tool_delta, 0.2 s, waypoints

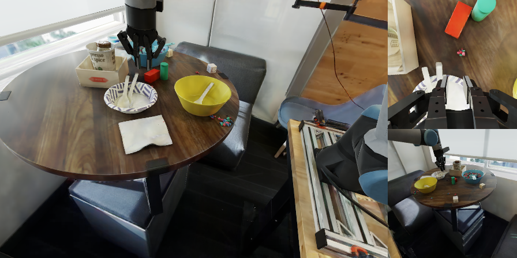R -127 249 561, -4 100 8, 100 4 -2, 22. Camera 357, 7 67 74, 99 -11 0

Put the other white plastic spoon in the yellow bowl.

R503444512506495482501
